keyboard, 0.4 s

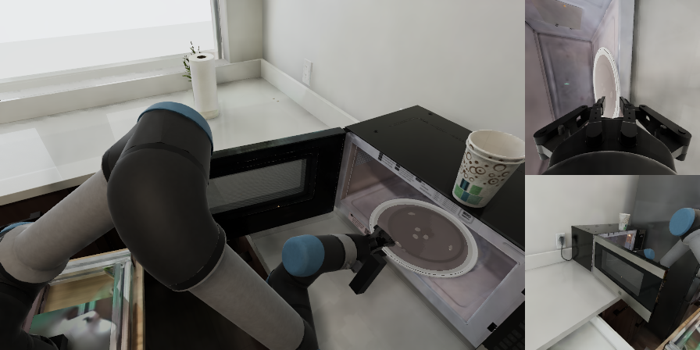R 301 612 478, 80 43 40, -39 90 -20, 30. Camera 705, 0 62 78, 100 0 0

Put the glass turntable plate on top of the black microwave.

> d1 f3 w1 i1 x30
